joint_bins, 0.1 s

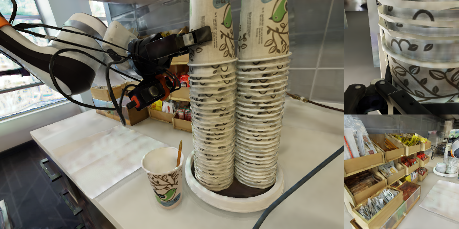R joints -84 -11 67 -137 -111 108 142, 488 -366 337, 17 -97 18, 98 18 0, 74. Camera 203 -516 329, 66 64 -39, 65 -75 -12

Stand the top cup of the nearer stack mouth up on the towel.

128 128 128 128 128 128 128 215
